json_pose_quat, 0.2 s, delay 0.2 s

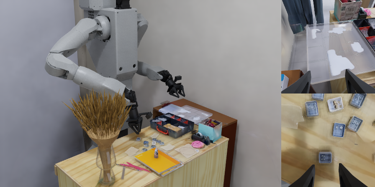R 528 -243 59, 22 13 -97, 52 -85 1, 34. L 410 249 123, 89 -13 -44, -14 -99 1, 51. Base. Camera 1762 -1298 884, -71 62 -34, 66 75 0
{"right": {"position": [0.528, -0.243, 0.059], "rotation": [0.033, -0.954, -0.269, -0.127], "gripper": 0.034}, "left": {"position": [0.410, 0.249, 0.123], "rotation": [0.041, 0.846, -0.058, 0.528], "gripper": 0.051}, "base": [0.000, 0.000, 0.000]}

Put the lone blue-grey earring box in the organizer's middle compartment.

{"right": {"position": [0.528, -0.243, 0.052], "rotation": [0.033, -0.954, -0.269, -0.126], "gripper": 0.036}, "left": {"rotation": [0.040, 0.846, -0.057, 0.528], "gripper": 0.050}}
